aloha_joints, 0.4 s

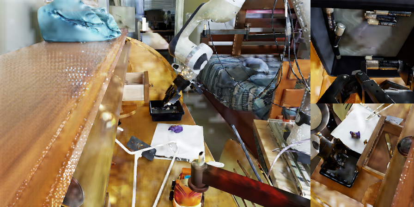R joints -26 29 3 -122 85 157 -124, 579 -215 71, 54 21 -81, -37 93 -1, 49. Camera 375 808 512, 22 -89 -39, -97 -24 0
[-0.457, 0.511, 0.058, -2.123, 1.492, 2.741, -2.170, 0.59]

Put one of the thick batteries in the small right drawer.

[-0.454, 0.510, 0.054, -2.119, 1.482, 2.740, -2.143, 0.10]
